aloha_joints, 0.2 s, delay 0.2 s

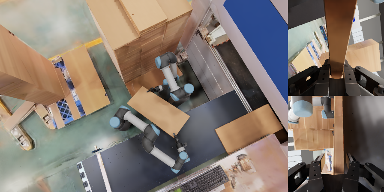R joints -278 -22 33 -33 -59 -79, 399 90 75, -95 4 -32, 32 0 -95, 44. L joints 123 -21 137 -104 11 97, -226 59 -144, -13 -99 -4, -32 0 95, 17. Camera 196 -194 1941, -18 8 -98, 42 91 0
[2.144, -0.373, 2.395, -1.812, 0.199, 1.689, 0.20, -4.846, -0.384, 0.584, -0.584, -1.027, -1.377, 0.52]

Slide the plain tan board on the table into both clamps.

[2.144, -0.373, 2.395, -1.812, 0.199, 1.689, 0.00, -4.853, -0.397, 0.606, -0.600, -1.035, -1.376, 0.52]
